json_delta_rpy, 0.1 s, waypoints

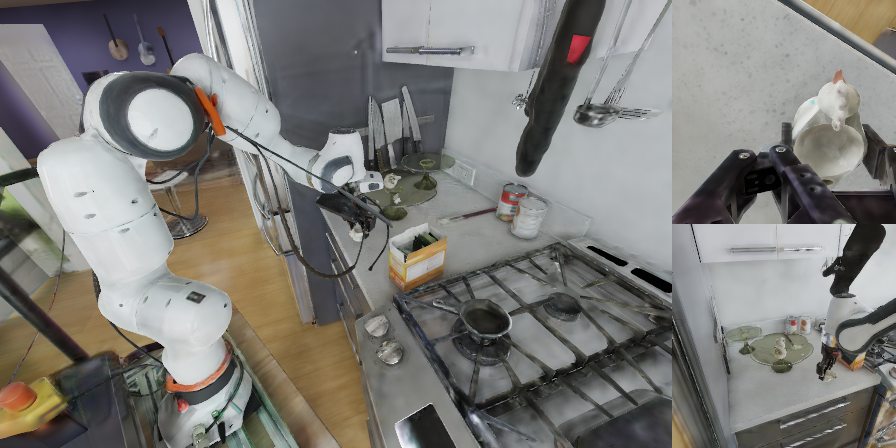R 546 54 54, 11 1 -99, -8 100 1, 48. Camera 50 -480 589, 50 66 -56, 75 -65 -10

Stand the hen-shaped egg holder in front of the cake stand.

{"arm": {"position": {"x": 2.6, "y": 3.0, "z": -28.0}, "rotation": {"roll": 0.0, "pitch": -1.5, "yaw": -0.8}, "grip": 0.09}}
